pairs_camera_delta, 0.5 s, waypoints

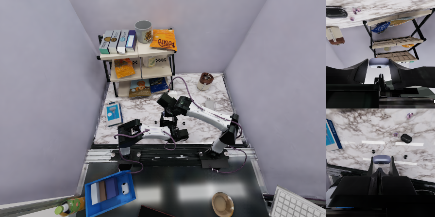R 30 32 841, -18 -4 98, 98 -5 18, 0. L 25 44 892, -17 -60 78, -98 4 -19, 63. Camera 964, 0 -49 -87

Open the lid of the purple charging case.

R: position x=+0 y=-2 z=+8 rotation rx=-1.1 ry=+0.6 rz=-0.4 | L: position x=+0 y=+0 z=+0 grip=-41
